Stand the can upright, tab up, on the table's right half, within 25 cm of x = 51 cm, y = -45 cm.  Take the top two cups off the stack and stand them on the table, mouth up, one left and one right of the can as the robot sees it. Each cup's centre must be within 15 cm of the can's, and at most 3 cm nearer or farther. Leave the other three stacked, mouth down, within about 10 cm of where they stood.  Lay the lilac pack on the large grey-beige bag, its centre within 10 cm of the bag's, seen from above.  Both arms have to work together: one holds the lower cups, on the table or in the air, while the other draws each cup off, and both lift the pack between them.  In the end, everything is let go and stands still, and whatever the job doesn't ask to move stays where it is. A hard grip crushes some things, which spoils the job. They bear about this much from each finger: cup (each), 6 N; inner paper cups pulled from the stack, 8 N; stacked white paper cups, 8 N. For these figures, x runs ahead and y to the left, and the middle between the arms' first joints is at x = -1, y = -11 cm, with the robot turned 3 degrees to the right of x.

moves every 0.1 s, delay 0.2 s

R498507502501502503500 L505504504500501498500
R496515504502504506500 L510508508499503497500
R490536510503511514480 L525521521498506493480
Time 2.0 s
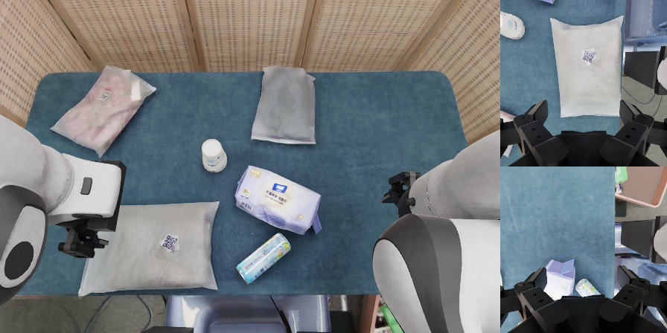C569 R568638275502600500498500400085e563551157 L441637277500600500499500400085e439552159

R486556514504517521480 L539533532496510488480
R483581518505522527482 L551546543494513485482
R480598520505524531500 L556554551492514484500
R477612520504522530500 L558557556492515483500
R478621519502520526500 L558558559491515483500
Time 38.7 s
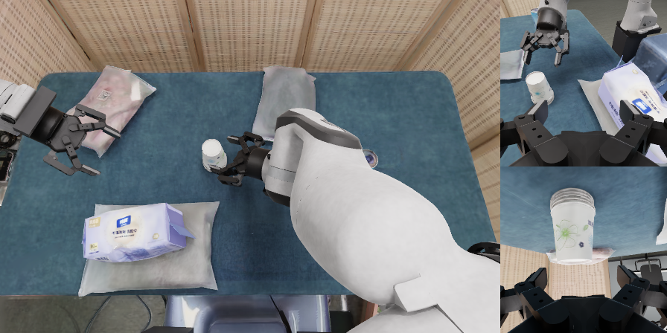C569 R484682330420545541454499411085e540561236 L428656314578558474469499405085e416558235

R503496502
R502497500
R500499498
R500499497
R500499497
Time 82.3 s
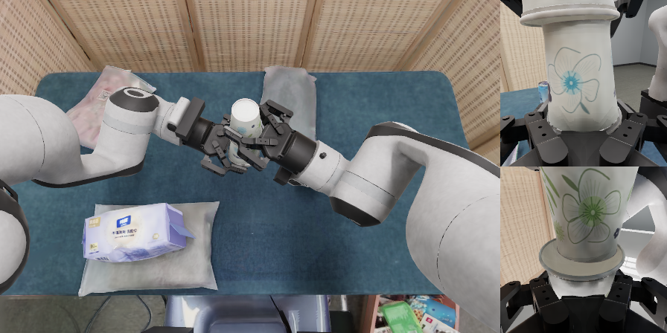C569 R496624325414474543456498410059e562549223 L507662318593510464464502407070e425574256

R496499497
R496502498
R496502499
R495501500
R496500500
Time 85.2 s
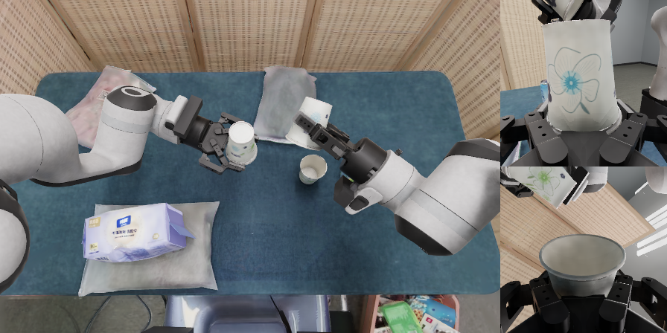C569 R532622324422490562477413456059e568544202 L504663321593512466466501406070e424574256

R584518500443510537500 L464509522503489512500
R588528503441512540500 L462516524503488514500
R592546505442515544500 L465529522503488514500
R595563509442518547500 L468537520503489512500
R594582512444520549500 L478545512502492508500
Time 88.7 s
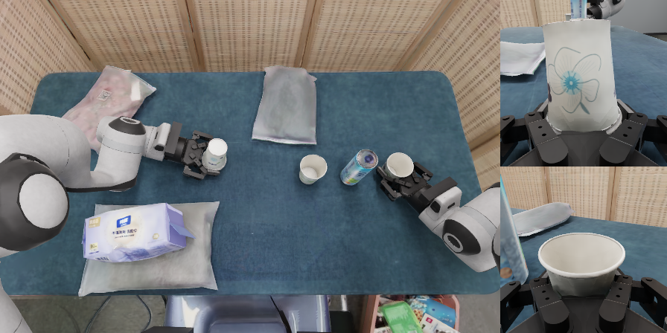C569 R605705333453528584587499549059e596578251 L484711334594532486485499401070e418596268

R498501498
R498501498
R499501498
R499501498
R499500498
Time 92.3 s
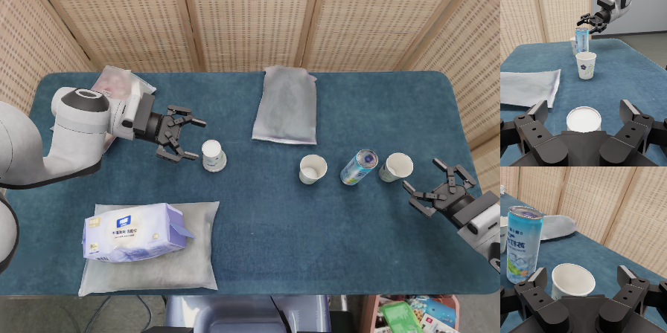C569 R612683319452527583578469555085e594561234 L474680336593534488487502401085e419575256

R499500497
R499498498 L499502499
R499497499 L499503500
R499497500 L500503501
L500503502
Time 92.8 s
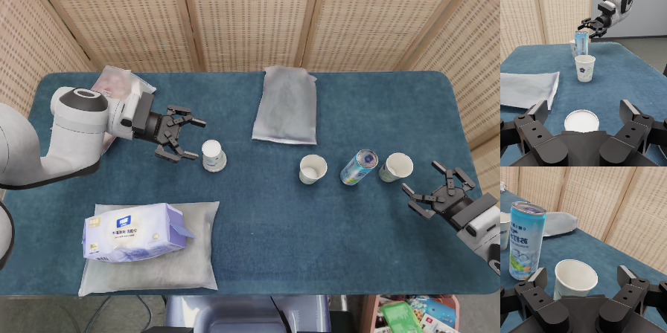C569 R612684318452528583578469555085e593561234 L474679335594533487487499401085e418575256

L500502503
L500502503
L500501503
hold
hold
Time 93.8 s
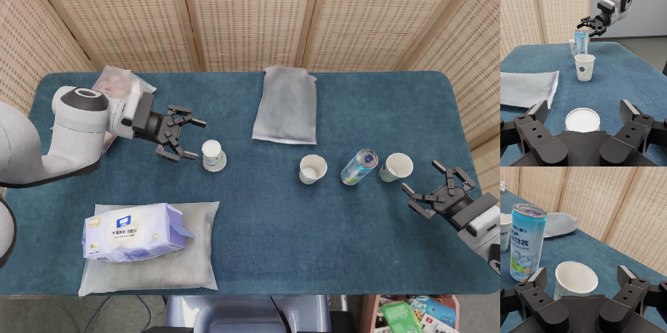C569 R612683318452528583577469555085e593561234 L474680336594532487486499401085e418577257

hold
hold
hold
hold
hold
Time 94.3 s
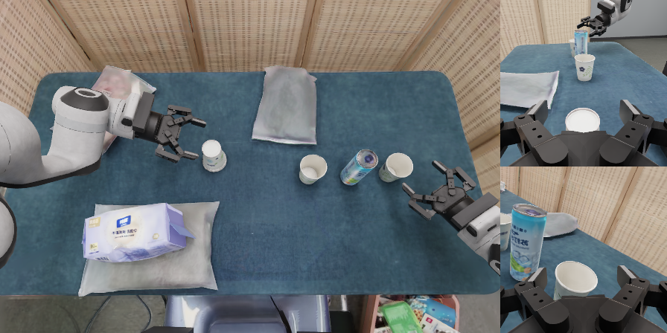C569 R612683318452528583577469555085e593561234 L474680336594532487486499401085e418577257

hold
hold
hold
hold
hold
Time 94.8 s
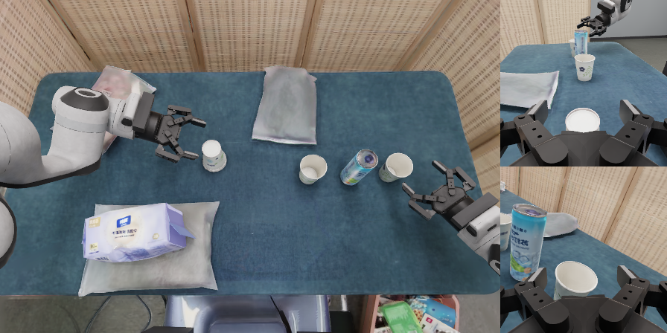C569 R612683318452528583577469555085e593561234 L474680336594532487486499401085e418577257

done
